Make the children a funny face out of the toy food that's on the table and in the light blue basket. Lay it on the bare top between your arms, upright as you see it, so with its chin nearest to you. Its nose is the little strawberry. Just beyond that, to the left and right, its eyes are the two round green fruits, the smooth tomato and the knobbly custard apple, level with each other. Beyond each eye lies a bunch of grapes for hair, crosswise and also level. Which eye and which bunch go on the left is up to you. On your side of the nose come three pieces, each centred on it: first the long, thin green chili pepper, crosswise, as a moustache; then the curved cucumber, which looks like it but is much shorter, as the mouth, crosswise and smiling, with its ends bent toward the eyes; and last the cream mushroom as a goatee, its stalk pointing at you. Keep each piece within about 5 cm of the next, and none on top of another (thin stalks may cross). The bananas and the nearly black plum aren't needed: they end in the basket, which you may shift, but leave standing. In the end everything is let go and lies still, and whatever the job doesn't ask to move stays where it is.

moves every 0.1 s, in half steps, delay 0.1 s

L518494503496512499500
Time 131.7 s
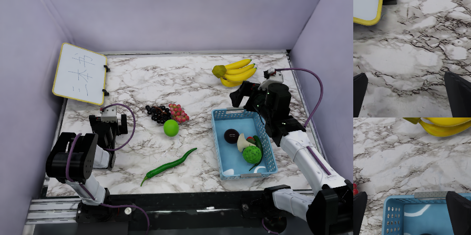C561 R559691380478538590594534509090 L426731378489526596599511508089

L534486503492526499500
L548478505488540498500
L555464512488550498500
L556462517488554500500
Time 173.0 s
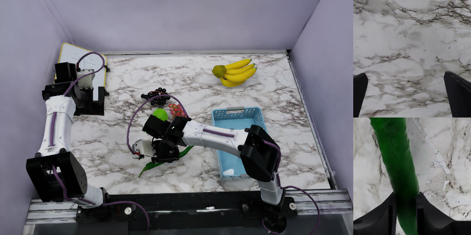C561 R489729333469595493483502599021 L416702367501589545600499499089

R514500581502536502490
R510502580502536502490
R504502567502530502490
R508514566502532502490
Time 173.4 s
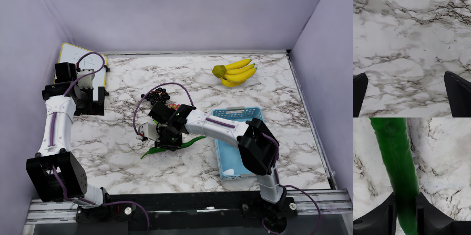C561 R491729342469595498498502600021 L416702367501589545600499499089

R512520565502530500490
R509524560504530503490
R503518549504522503490
R500520536503514505490
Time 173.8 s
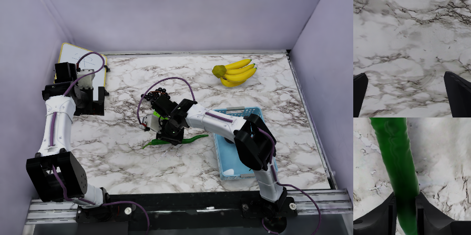C561 R493733349470595502511502599021 L416702367501589545600499499089

R498520528503508505490
R496524524503504505490
R501528518
R504526515
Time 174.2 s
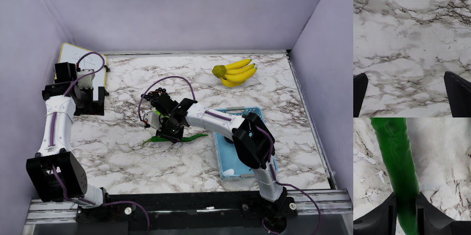C561 R492734352468595504515501599021 L416702367501589545600499499089

R508528511
R509530509
R511534508
R511534506
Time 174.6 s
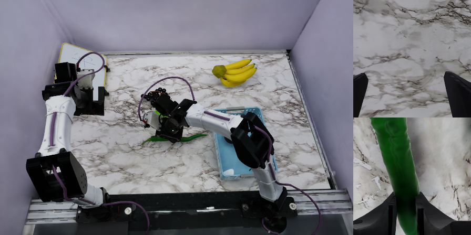C561 R491736353467594505515500599021 L416702367501589545600499499089

R511528506
R509522507
R509518507
R511516508
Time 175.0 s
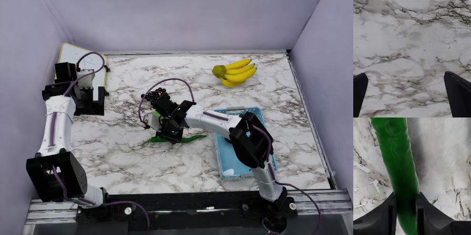C561 R492738353468594505515500599021 L416702367501589545600499499089

R511516506
R511518506
R511516506
R506510503
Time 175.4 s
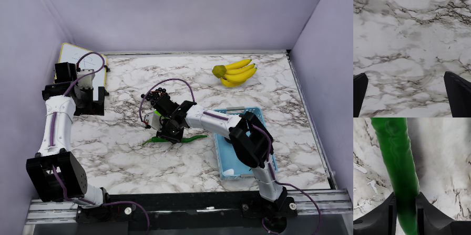C561 R492739353468595505516500599021 L416702367501589545600499499089

R502504500
hold
hold
hold
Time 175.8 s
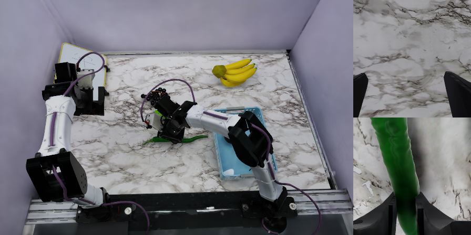C561 R493740354468595505517501599021 L416702367501589545600499499089

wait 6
R500498500500500500531
R500498500500500500531
R500496500500500500528
hold
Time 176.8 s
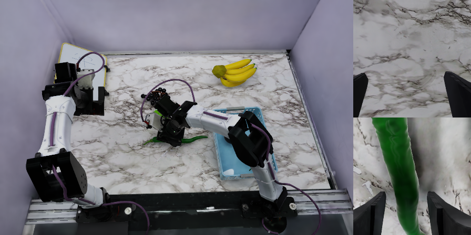C561 R493740354468595505517501599050 L416702367501589545600499499089

hold
hold
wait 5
R500482500500500500539
R500466500500500500539
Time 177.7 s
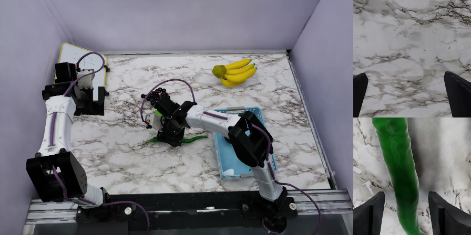C561 R493740354468595505517501599055 L416702367501589545600499499089

R499432504500500500528
R494398511
R495386521509514509500
R502392525514526516500
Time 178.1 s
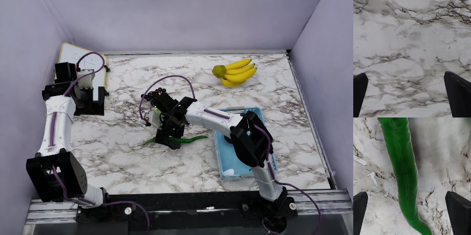C561 R492731355468595505517501599089 L416702367501589545600499499089

R515410533517536519500
R517422547519544521500
R515442563523548522500
R510458576525550522500
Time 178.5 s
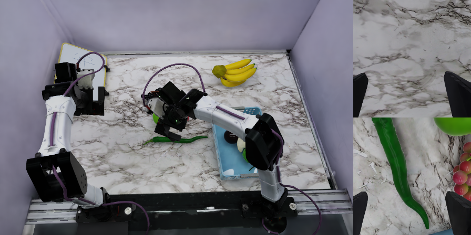C561 R494720358462591515529497596089 L416702367501589545600499499089

R507468584527552520500
R506466590529552523500
R504470592533550523500
R505472586533546521500
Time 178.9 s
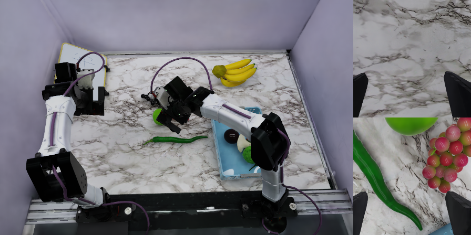C561 R497718369462587533551490585089 L416702367501589545600499499089

R503474575529540519500
R499484561526530516500
R497492546520522513500
R500500536517516511500
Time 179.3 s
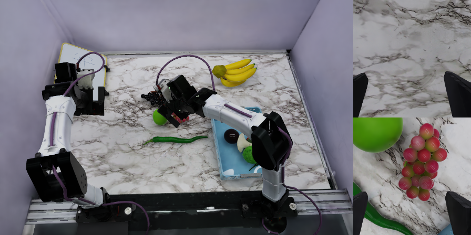C561 R498719376464582545562486577089 L416701367501589545600499499089

R499498532513512510500
R497498530513510510500
R498500528513510510500
R498506526511510508500
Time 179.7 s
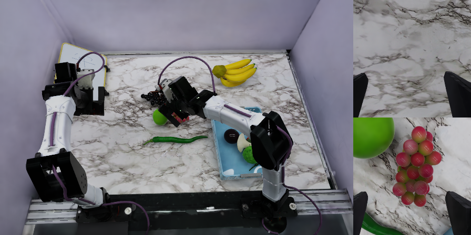C561 R498721378463580547564485575089 L416701367501589545600499499089

R498504524509510507500
R498498526509508507500
R498496524509508505500
R499498518507508505500
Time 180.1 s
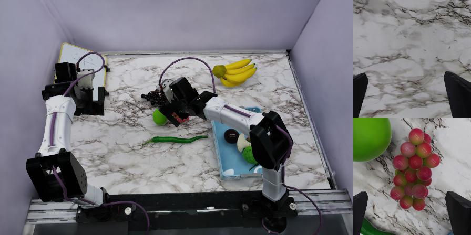C561 R498722378463579548565485575089 L416701367501589545600499499089

R498500516507508505500
R498500516507506505500
R498500516508506503500
R498496514506506503500
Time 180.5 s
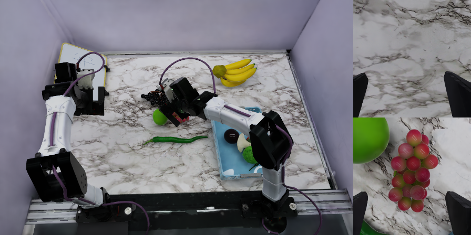C561 R498722379463579549566485574089 L416701367501589545600499499089

R498496512506506503500
R499498506
hold
hold
